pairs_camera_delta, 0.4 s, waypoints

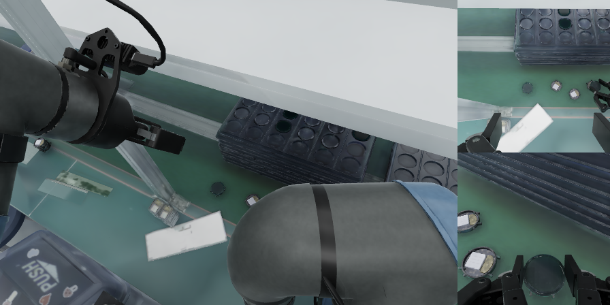R 199 182 798, -3 -33 94, 98 -21 -4, 43. L -116 -27 488, 34 12 93, 88 32 -36, 88. Camera 833, -15 -53 -84

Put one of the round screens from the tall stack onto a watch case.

R: position x=+1 y=+4 z=+16 rotation rx=-0.2 ry=+0.1 rz=+0.1 grip=-40
